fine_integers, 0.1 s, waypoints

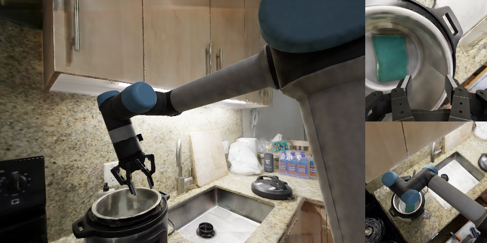R 496 134 403, -18 -25 -95, -56 -77 31, 44. Camera 40 396 599, 72 -70 0, -70 -72 -2
49632,13421,40279,26980,-8819,-1428,4384

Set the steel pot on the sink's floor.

49158,12822,39858,26457,-8654,-1622,4380
